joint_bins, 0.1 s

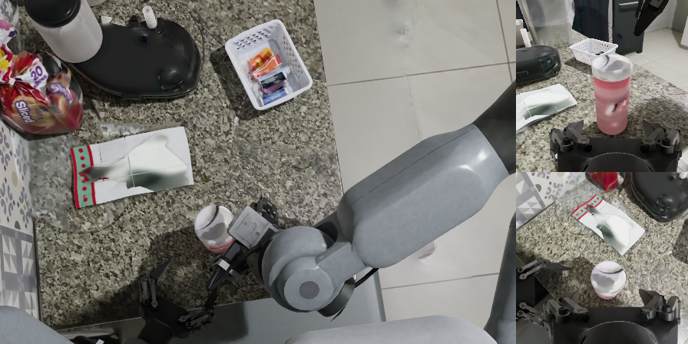R joints 33 66 -83 135 138 -13 65, 268 56 217, 27 29 -92, 74 -68 1, 89. L joints 171 46 -42 -124 -38 -37 -76, 228 126 96, 71 -48 -51, -56 -83 0, 88. Camera 127 31 1350, 20 -3 -98, -13 -99 0

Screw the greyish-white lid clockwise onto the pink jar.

done
